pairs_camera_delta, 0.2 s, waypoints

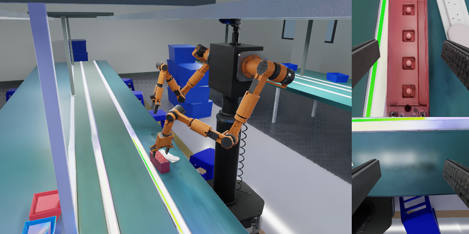R -161 -38 1910, -25 93 25, -32 -33 89, 72. L -95 223 1574, -21 68 70, 90 -15 41, 72. Camera 827, 0 -94 -34

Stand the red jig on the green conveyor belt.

R: position x=+0 y=-1 z=+3 rotation rx=+0.1 ry=+0.0 rz=+0.1 | L: position x=+0 y=+11 z=+4 rotation rx=-0.4 ry=-0.4 rz=+0.1
